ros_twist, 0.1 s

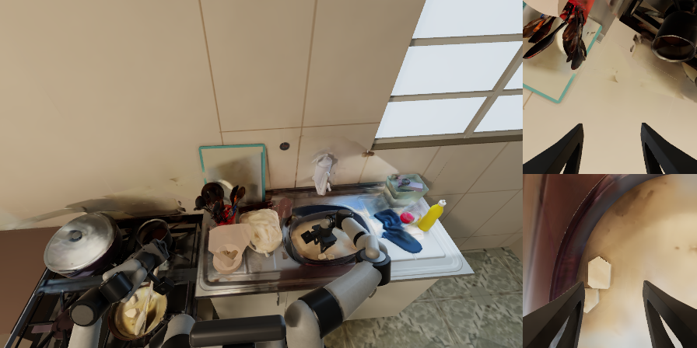R 416 -332 181, -21 14 -97, 93 33 -16, 47. L 284 262 508, 78 -2 -63, -31 86 -41, 47. Camera -129 -46 1221, 70 -4 -71, -8 -100 -2

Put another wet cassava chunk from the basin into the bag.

right_twist: {linear: {x: -0.010, y: -0.025, z: -0.020}, angular: {x: -0.02, y: 0.06, z: -0.11}}
right_gripper: {position: 0.047}
left_twist: {linear: {x: 0.000, y: 0.000, z: 0.000}, angular: {x: 0.00, y: 0.00, z: 0.00}}
left_gripper: {position: 0.048}
